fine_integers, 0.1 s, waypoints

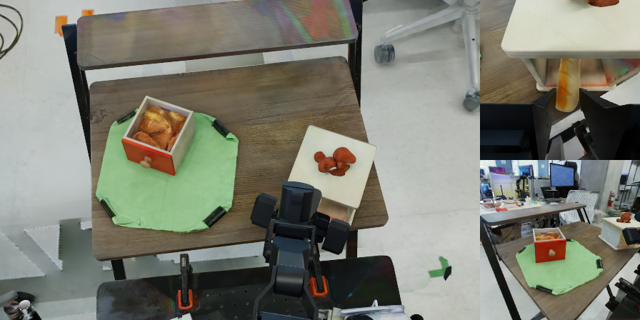R 352 -107 59, 61 -29 -74, -43 -90 1, 26. Camera -125 57 1204, 47 -3 -88, -6 -100 0
35163,-10671,5924,27172,-6075,10555,2579

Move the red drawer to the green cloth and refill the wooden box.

35602,-11340,5648,27174,-6212,10411,1962
